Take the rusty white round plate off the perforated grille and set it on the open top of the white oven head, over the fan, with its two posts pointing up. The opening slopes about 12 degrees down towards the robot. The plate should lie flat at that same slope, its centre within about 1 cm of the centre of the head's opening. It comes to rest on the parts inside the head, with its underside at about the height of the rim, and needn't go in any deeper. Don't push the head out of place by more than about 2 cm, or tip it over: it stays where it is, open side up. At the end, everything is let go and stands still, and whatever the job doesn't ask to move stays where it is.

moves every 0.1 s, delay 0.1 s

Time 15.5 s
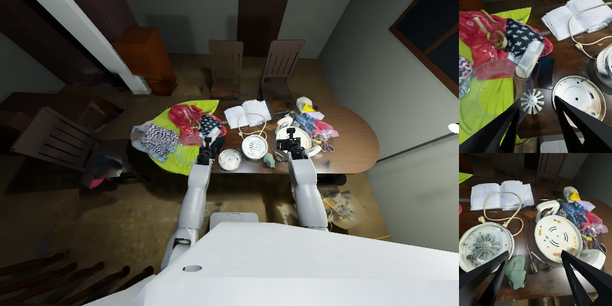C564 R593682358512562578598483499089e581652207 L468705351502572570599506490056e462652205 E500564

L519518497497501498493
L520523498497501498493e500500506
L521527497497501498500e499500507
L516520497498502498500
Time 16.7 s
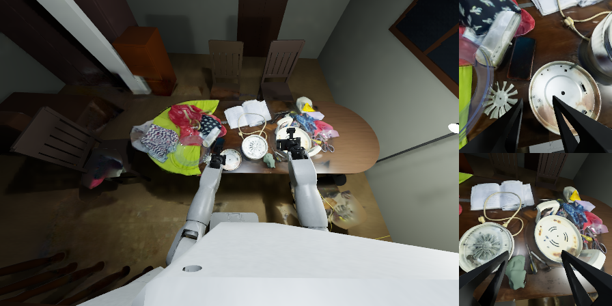C564 R593682358512562578598483499089e581652207 L485726348509576564599500486050e465652210 E500564

L496506502500499500500
L499506502
L499503502
L498501502e492500502
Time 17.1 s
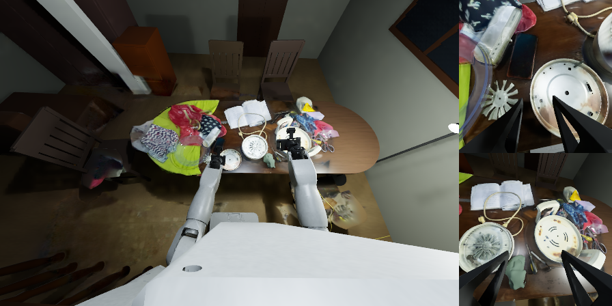C564 R593682358512562578598483499089e581652207 L484729348508577564599501487050e465652211 E500564

L499499502e492500502
L498498502
L494499501
L495499501
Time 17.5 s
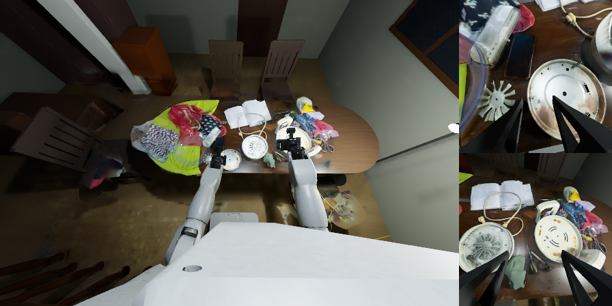C564 R593682358512562578598483499089e581652207 L485729348509577564599499487050e464652212 E500564

L497500500
hold
hold
hold
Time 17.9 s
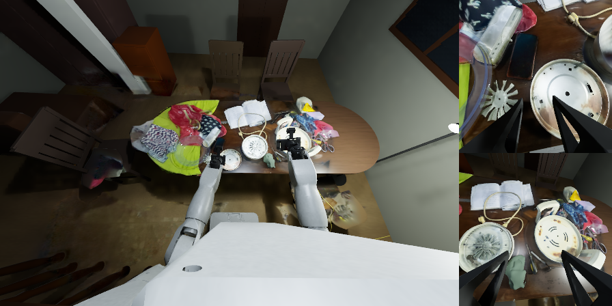C564 R593682358512562578598483499089e581652207 L484729348508577564599500487050e463652212 E500564

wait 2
L499506503500501500495
L497512505500501500495
L496516505499500500490
L500517504500500499493
L503513503500500499491
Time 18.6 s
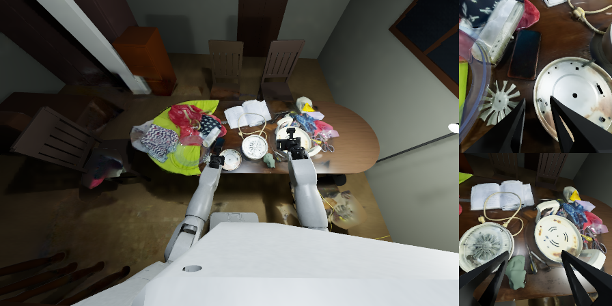C564 R593682358512562578598483499089e581652207 L482734350508577564599501487039e463652215 E500564

L502509501499500500494
L503504501500500499465
L504500502500501499468
L503500501500500500483
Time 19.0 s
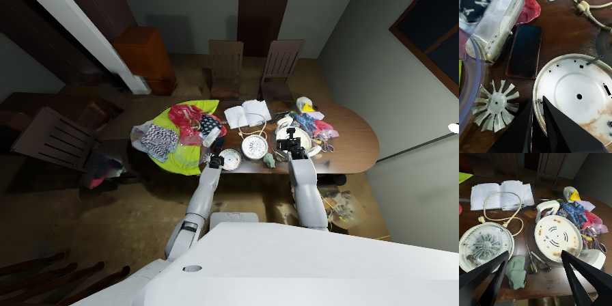C564 R593682358512562578598483499089e581652207 L482737350508576564599501487011e463652216 E500564

L502500500500500500495
L502500500500500500495e497500501
L502501500500500500495
L502495500
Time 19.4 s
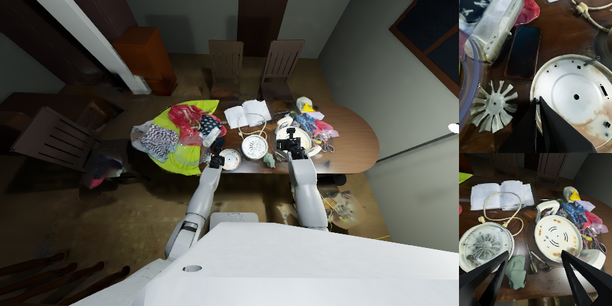C564 R593682358512562578598483499089e581652207 L483737350508576564599500487006e463652216 E500564

L498489500
L499477499
L500466501
L500451502
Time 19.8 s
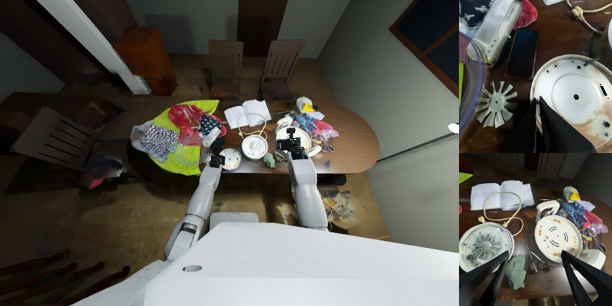C564 R593682358512562578598483499089e581652207 L483732350509577563599500486006e462652215 E500564

L500441501
L500460502
L501485502
hold
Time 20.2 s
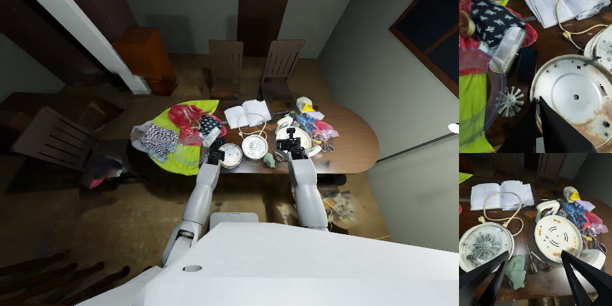C564 R593682358512562578598483499089e581652207 L483714351508576564599501486006e461652210 E500564

hold
hold
hold
hold
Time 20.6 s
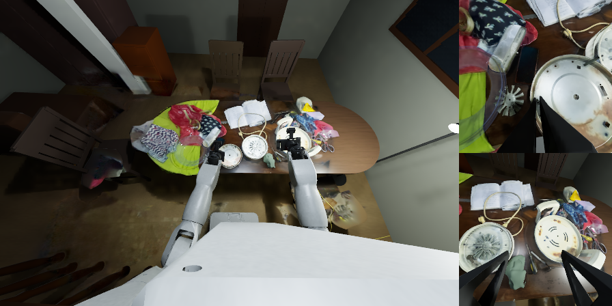C564 R593682358512562578598483499089e581652207 L483716350508577563599500487006e461652210 E500564

hold
hold
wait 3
L505498502
L511496505501502499494
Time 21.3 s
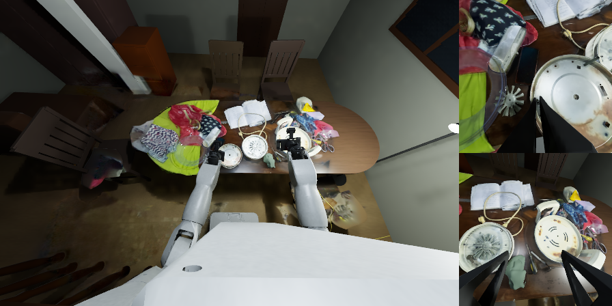C564 R593682358512562578598483499089e581652207 L483715350508577564599500487006e461652210 E500564

L519495508502504499494
L524493513503505499494
L529492517504506500494
L533492519505507499494
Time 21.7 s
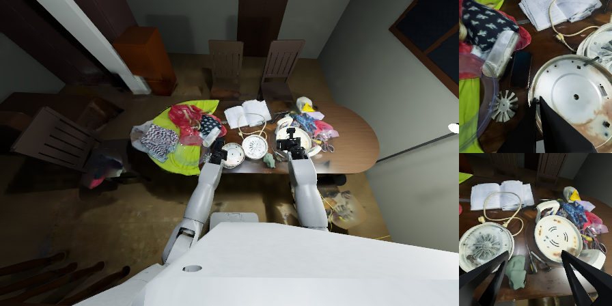C564 R593682358512562578598483499089e581652207 L489714353512575565598500482006e461652213 E500564

L537492519506508499494
L525493514504506499494
L524495514504507499494e497498516
L528496516505508500494
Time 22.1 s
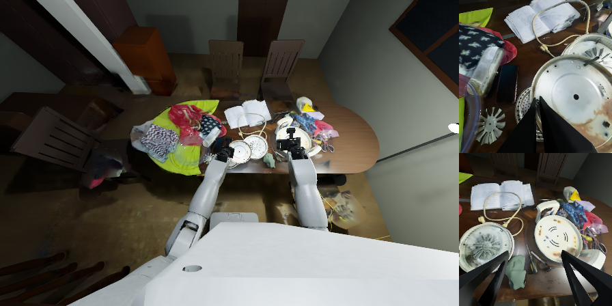C564 R593682358512562578598483499089e581652207 L502711358519570569596500473006e462652218 E500564

L533495519506509500494
L522496515504506500494
L524496516504505499494
L530498517504506499494
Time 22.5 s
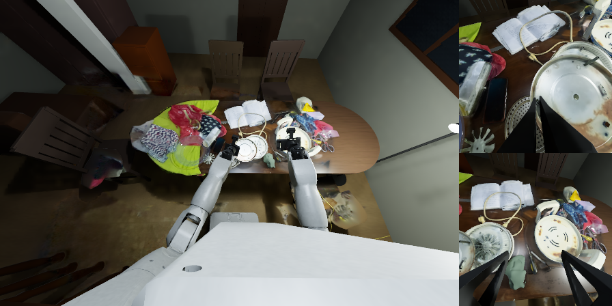C564 R593682358512562578598483499089e581652207 L513710363527565571593502463006e463651225 E500564

L536498518504507500494
L530496514503505499494
L526498515502502499494
L524504515
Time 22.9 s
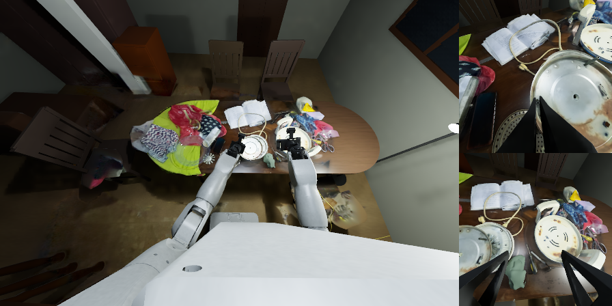C564 R593682358512562578598483499089e581652207 L524710368533562572590503456006e467649232 E500564

L524506514
L523502511e509494519
L519499510e504494517
L512499510
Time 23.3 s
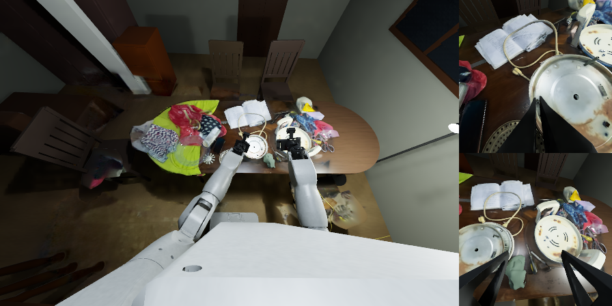C564 R593682358512562578598483499089e581652207 L533713372533562571590503456006e472647238 E500564

L503503509
L501506505
L502506503
L503507502
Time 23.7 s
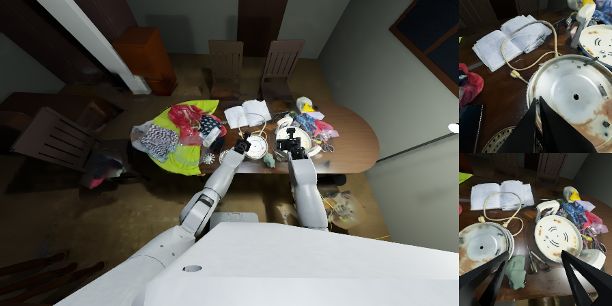C564 R593682358512562578598483499089e581652207 L534715374533562571590503456006e473646241 E500564

L504505504e497497509
L504503504e496497510
L501501504
L497501503
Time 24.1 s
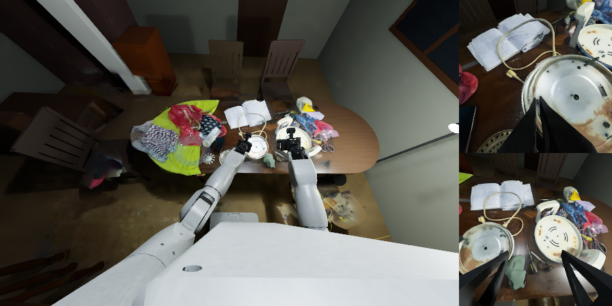C564 R593682358512562578598483499089e581652207 L536717374534561571590502456006e473645243 E500564

L498500502
L498500502
L498500502
L498500502
L498501501
hold
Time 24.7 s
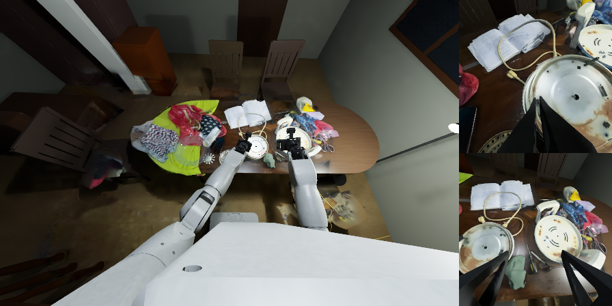C564 R593682358512562578598483499089e581652207 L536717375534561571590502456006e473645244 E500564

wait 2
L500501500500500500517
L500500500500500500517
L500500500500500500513
hold
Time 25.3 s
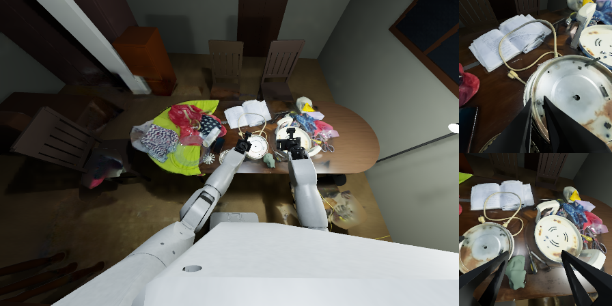C564 R593682358512562578598483499089e581652207 L535717375534561572590502456020e473645244 E500564

hold
hold
hold
L499488494500500500530
L497475489500500500530
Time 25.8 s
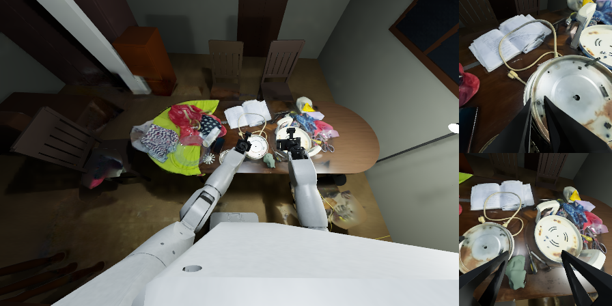C564 R593682358512562578598483499089e581652207 L535716375533561572590502456027e472645243 E500564

L492462480501500500540
L487460470500500500530
L483460463499500500528
L481461459499500500516
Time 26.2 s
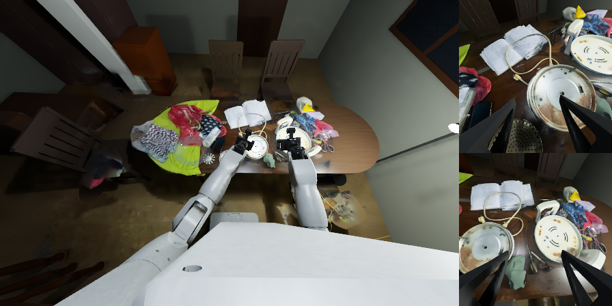C564 R593682358512562578598483499089e581652207 L533699368533561572590503456078e465649234 E500564

L489478474500500500507
L496496489
L498504498
hold
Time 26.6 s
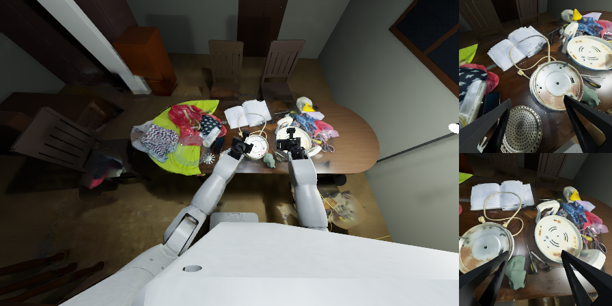C564 R593682358512562578598483499089e581652207 L528692360533561572590504456088e458651225 E500564

hold
hold
hold
hold
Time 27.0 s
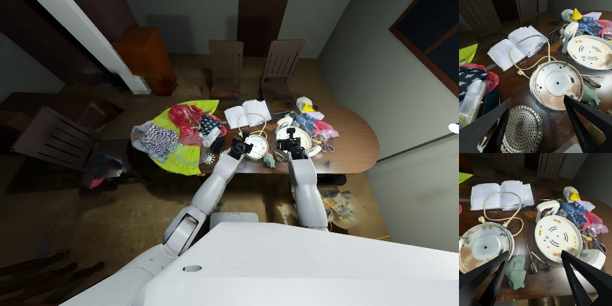C564 R593682358512562578598483499089e581652207 L528692360533561572590504456088e458651225 E500564

hold
hold
hold
hold
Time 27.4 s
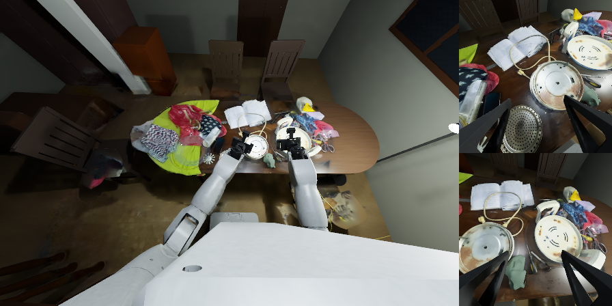C564 R593682358512562578598483499089e581652207 L528692360533561572590504456088e458651225 E500564

hold
hold
hold
hold
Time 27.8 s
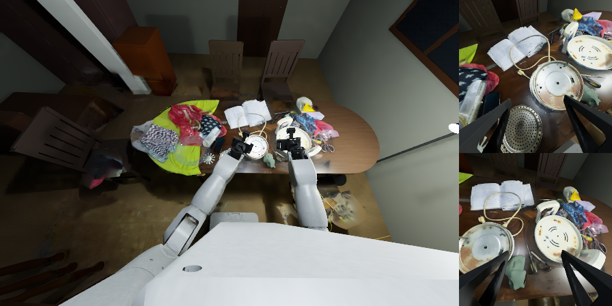C564 R593682358512562578598483499089e581652207 L528692360533561572590504456088e458651225 E500564

done
